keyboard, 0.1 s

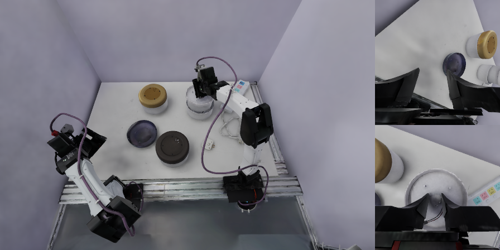R 79 699 637, -28 65 71, 93 -1 37, 36. L -419 704 308, -22 66 72, 67 -43 60, 78. Camera 857, 1 86 51, 100 -2 0

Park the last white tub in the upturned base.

R> a7 r8 s3 q1 x36
